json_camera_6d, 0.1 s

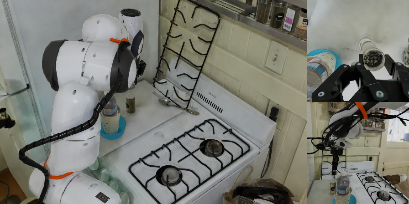R -97 -75 1462, -6 67 74, 82 -39 43, 42. Camera 1084, 0 -76 -65
{"arm": {"position": [-0.097, -0.075, 1.462], "rotation": [-0.575, -0.627, 0.526, 0.816, -0.391, 0.427], "gripper": 0.042}}

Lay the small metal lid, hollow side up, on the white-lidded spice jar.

{"arm": {"position": [-0.098, -0.076, 1.471], "rotation": [-0.573, -0.630, 0.525, 0.815, -0.370, 0.446], "gripper": 0.032}}
